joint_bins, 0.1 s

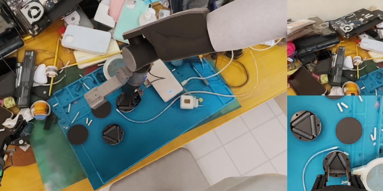R joints 100 19 -127 -88 62 37 33, 406 -19 43, -1 18 -98, 100 6 0, 38. L joints 8 19 -19 -118 3 54 -41, 469 323 126, 79 -20 -58, -26 -97 -3, 70. Camera 158 52 810, 29 -15 -95, -45 -89 0

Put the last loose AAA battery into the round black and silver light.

126 137 128 126 127 117 128 29 128 128 128 128 128 128 128 255
